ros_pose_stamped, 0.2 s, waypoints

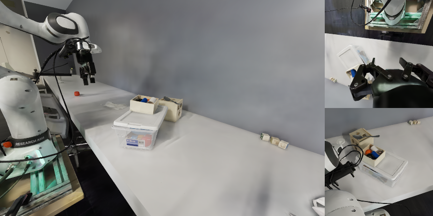R 262 23 256, -2 -26 -97, -12 96 -25, 88. Camera 63 -749 370, 67 67 -32, 71 -70 5
pose: {position: {x: 0.2620, y: 0.0230, z: 0.2562}, orientation: {x: 0.060, y: -0.990, z: 0.128, w: 0.020}}
gripper: {position: 0.0880}

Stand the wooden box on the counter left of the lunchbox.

pose: {position: {x: 0.2739, y: 0.0160, z: 0.2553}, orientation: {x: 0.036, y: -0.992, z: 0.123, w: 0.019}}
